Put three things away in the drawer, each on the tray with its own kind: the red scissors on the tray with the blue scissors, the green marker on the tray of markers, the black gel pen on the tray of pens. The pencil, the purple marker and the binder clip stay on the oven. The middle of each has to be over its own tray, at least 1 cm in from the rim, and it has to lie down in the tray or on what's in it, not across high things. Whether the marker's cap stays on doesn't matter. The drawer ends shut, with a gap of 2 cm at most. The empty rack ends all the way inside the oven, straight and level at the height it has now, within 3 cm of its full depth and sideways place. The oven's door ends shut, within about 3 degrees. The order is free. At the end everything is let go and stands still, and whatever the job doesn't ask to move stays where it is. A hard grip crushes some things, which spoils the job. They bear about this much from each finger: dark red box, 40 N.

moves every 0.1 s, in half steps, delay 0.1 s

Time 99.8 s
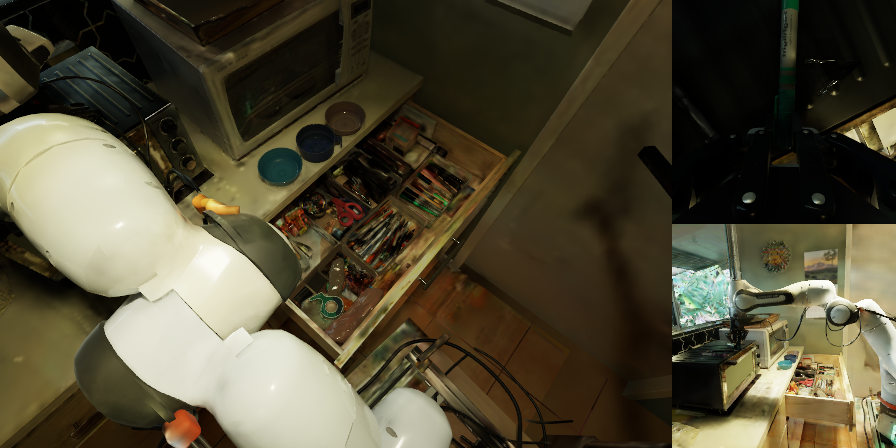C560 R372632376493598519594500535018e463584282

R498498501500502500481
R498498501500502500481
hold
hold
hold
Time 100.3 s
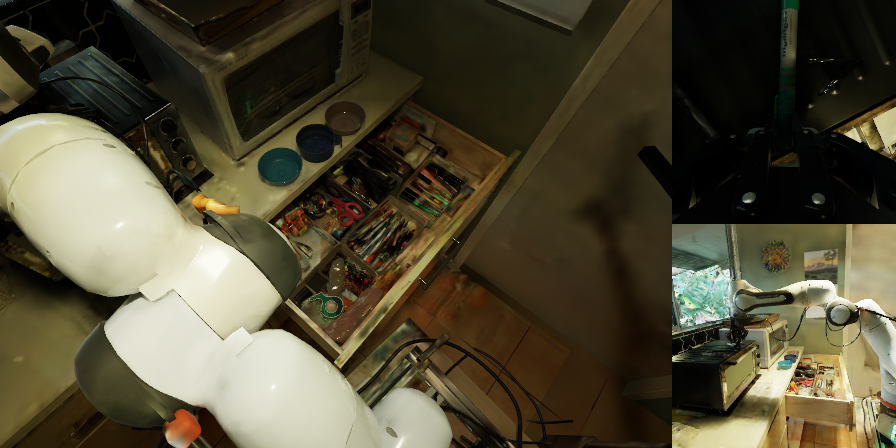C560 R372631376492598519594501534018e463584282

hold
hold
hold
hold
hold
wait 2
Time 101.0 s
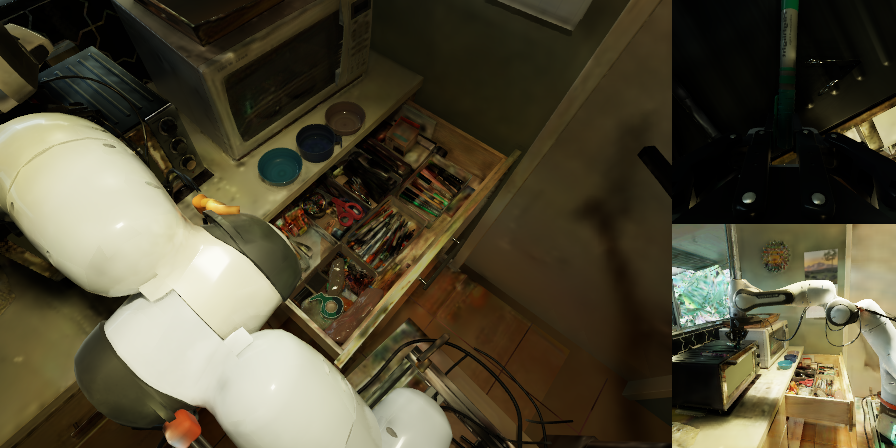C560 R372631376492598519594501534018e463584282

hold
hold
hold
hold
hold
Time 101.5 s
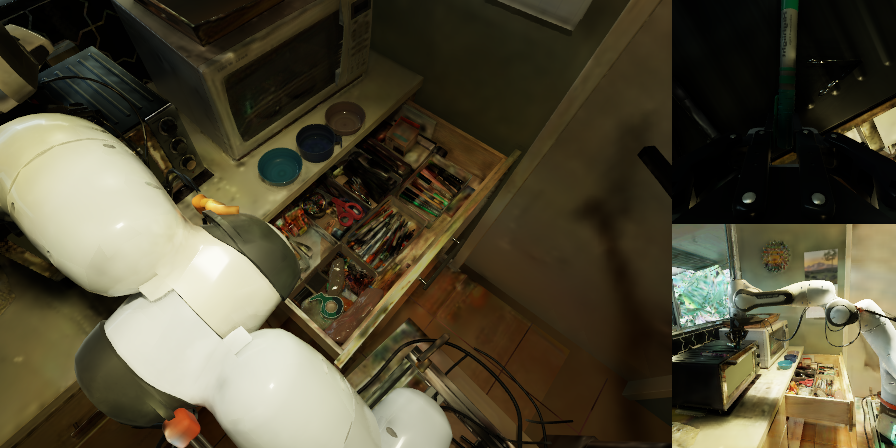C560 R372631376493598519594501534018e463585282

R503474501
R504450498503500501490
R512424498
R519408497504498503490
R562424493503492501490
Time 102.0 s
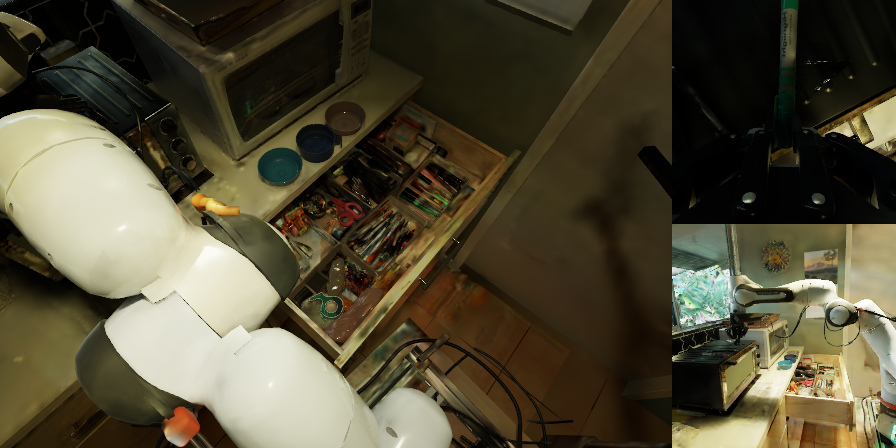C560 R373623376492598519594501533018e464584282

R563452495503492501490
R609470486499486498490
R649482476498482496490
R682486467499478498490
R705496463497478499490
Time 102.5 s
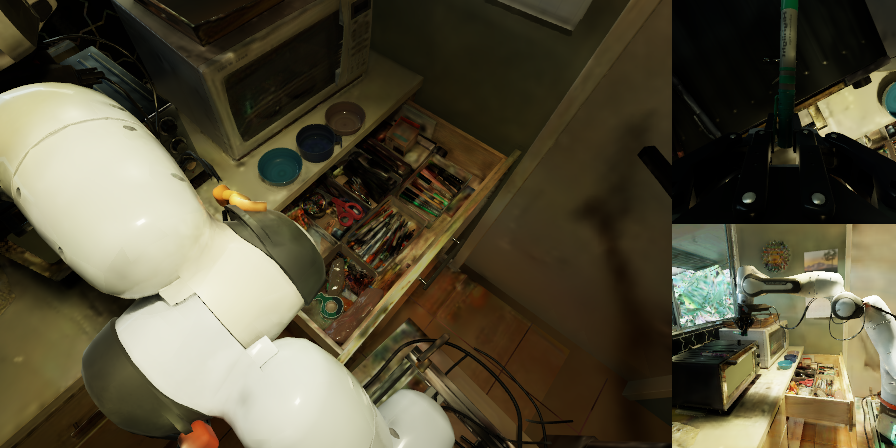C560 R389614378493598520593499537018e473575277

R717510459496476502490
R714536463497476504490
R708558471498476505490
R695584483498476505490
R683598494499476507490
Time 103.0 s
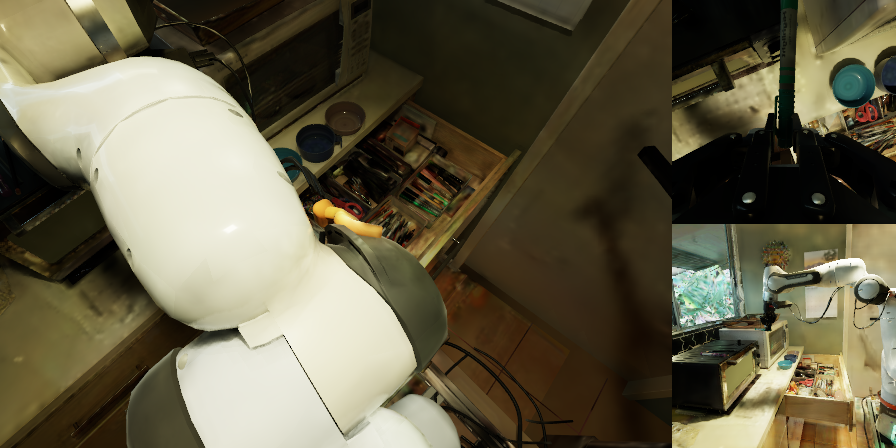C560 R427617379493598517588498547018e492563265

R674606501499476507490
R668608507502476508490
R665604510502476508490
R663600511505476509490
R662598514505476509490
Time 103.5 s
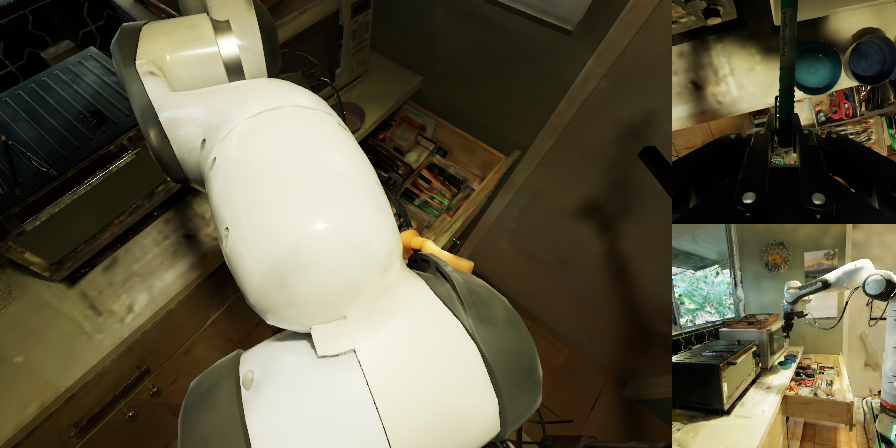C560 R460635385492599514582499557018e501560261

R661596515505478509490
R660594518505478509490
R657596524504478507490
R658598530506478506490
R656600536505478504490
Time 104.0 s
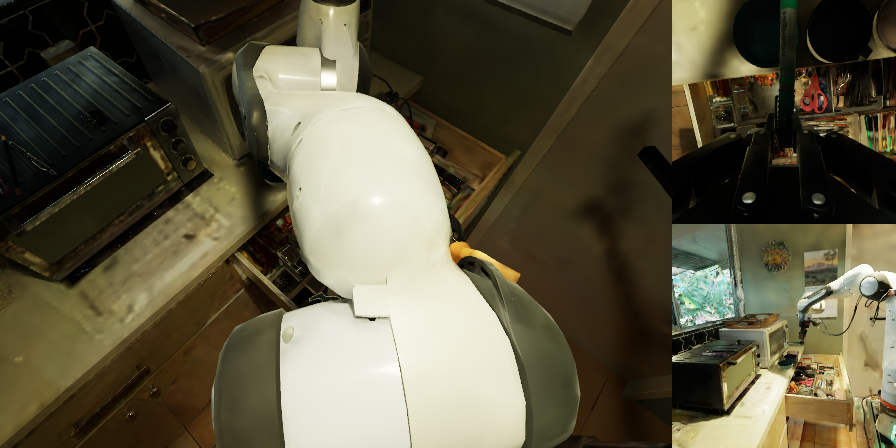C560 R492652390488598512575501566018e505561265

R658602539506480503490
R660602543506480503490
R663598548506480503490
R666596553507480501490
R668594557507480501490
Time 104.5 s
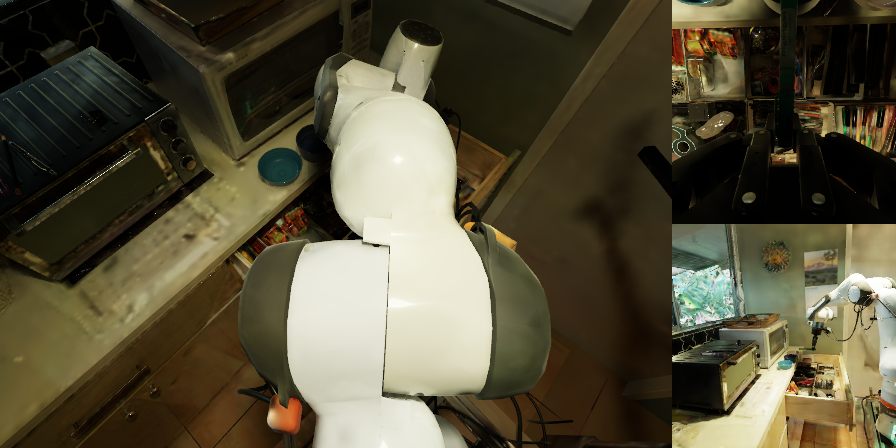C560 R522670396484598510567503574018e507567279

R668594559506480499490
R668594559506480499490
R668594559504480500490
R659604554504480503490
R652614554504482503490
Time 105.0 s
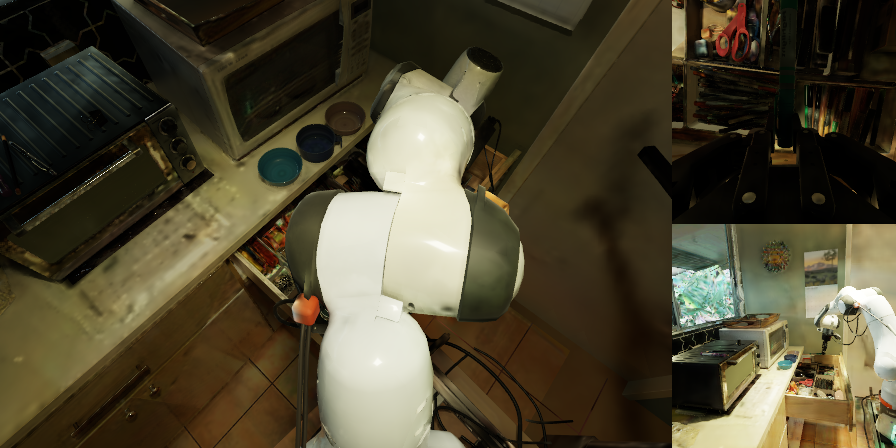C560 R553688404484598510559501581018e514580296

R634636550504486503490
R616654546504488503490
R593660541504492503490
R577662538504494500490
R557636533506496499490
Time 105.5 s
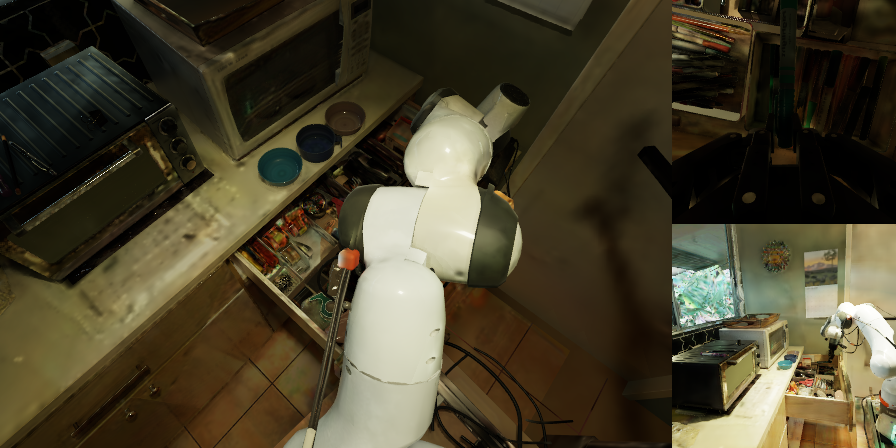C560 R573716408481598507554504584018e525600310

R542612532508498498490
R529578528510498497490
R523552526510498497490
R520524521510498497490
R518506517510498497490
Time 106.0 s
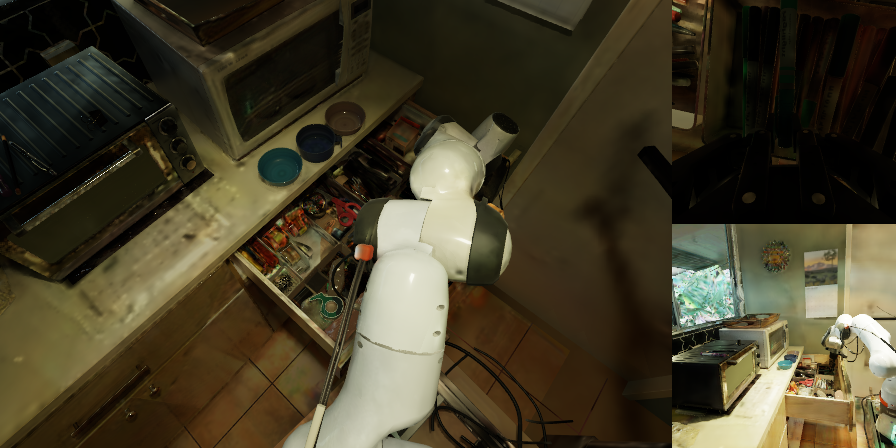C560 R576734410481598506554505584018e530614315

R519496515510500497490
R520492512509500500490
R518492508508500498490
R517494507508500498490
R514496504506500499490
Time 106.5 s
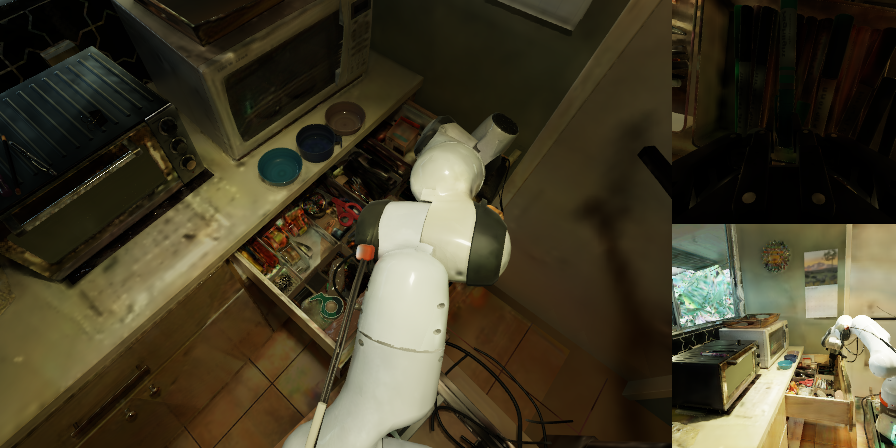C560 R577734412482598509554503584018e531616316

R507498501
hold
hold
R498502496
R498502496
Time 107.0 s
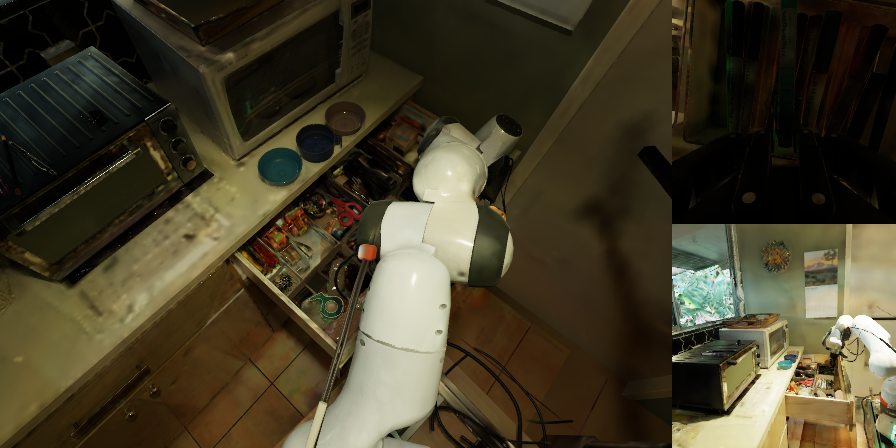C560 R578734412482598510554501584018e531616316

R498500496
R498500496
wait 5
R499498498500500500514
R499498498500500500511
R499498498500500500511
hold
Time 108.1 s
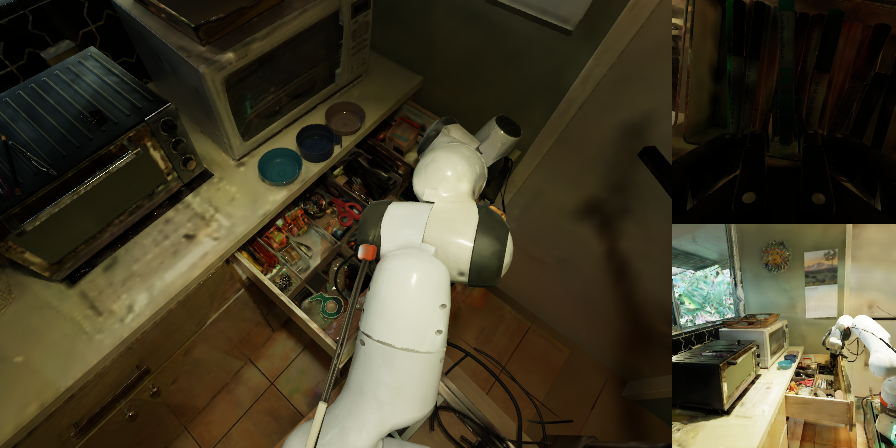C560 R578734412482598510554501584029e531616316

hold
hold
hold
hold
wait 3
R499474498
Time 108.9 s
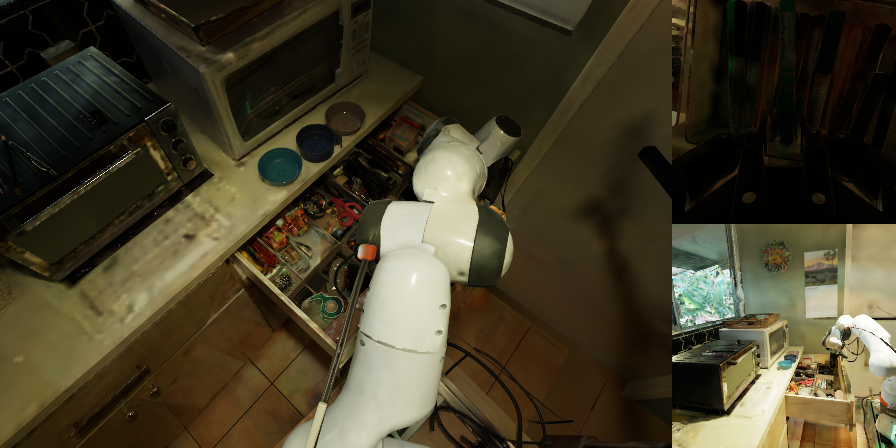C560 R578733412482598510554501584029e531614315

R496450497
R489404492
R481368485
R451346468
R420336450493500499500
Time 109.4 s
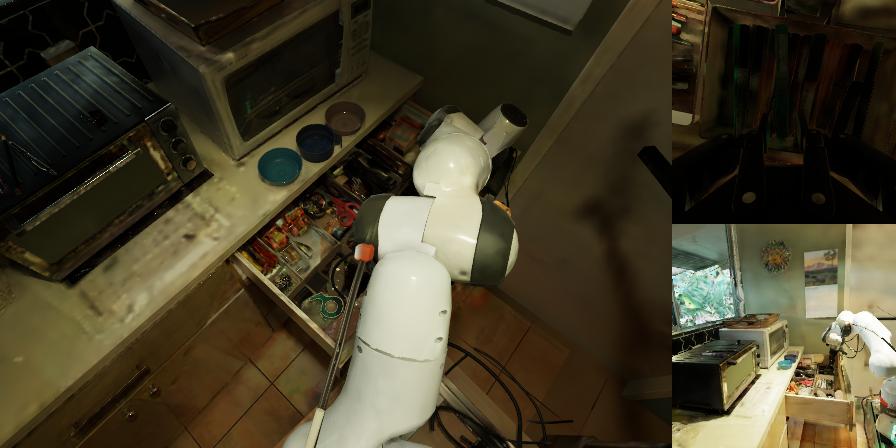C560 R576718414482597514553498585029e527605312

R381352432491502500500
R354372420491504500500
R339390412490504499500
R338402411492506498500
R344404414494508497500
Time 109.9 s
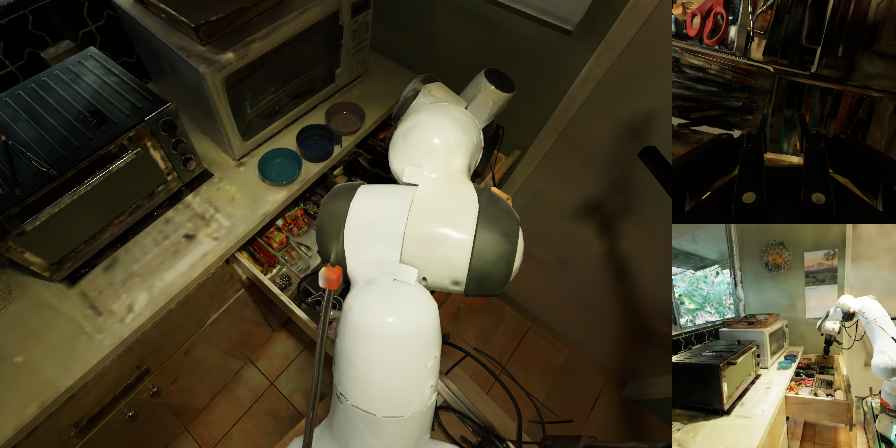C560 R549694406480597512551500586029e516582298

R350402417495508496500
R357398421495508496500
R360396426497508495500
R361394432499508494500
R361394437499510494500
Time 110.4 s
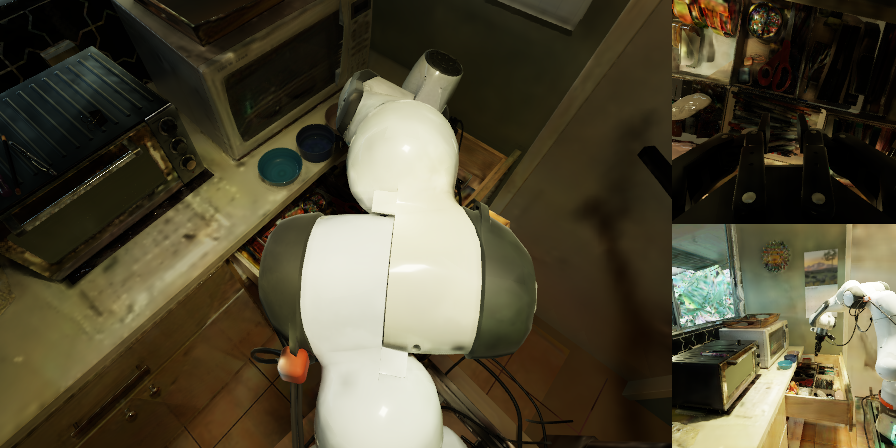C560 R518677393480597510551502586029e507567279

R360396439500510496500
R361396441500510496500
R364396442500510496500
R364394442499510494500
R365394444497510495500
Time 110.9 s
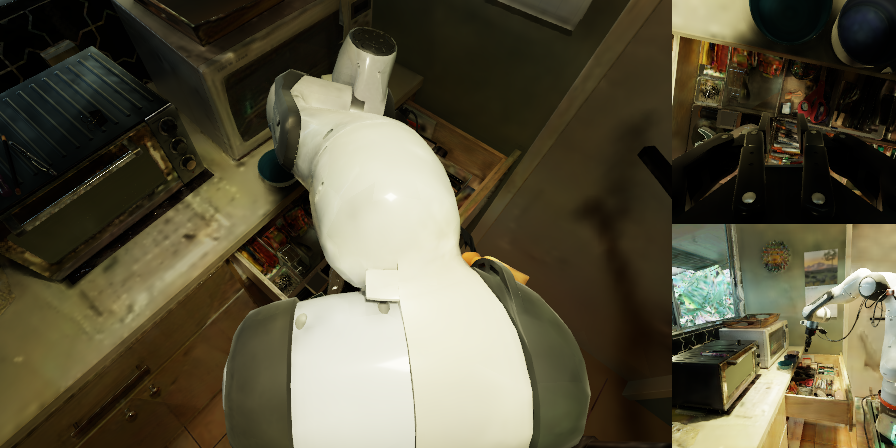C560 R486659383480597512552501585029e506560261

R366392446497510495500
R368394449497510495500
R369394453496510493500
R370394457496512493500
R366390463498512492500
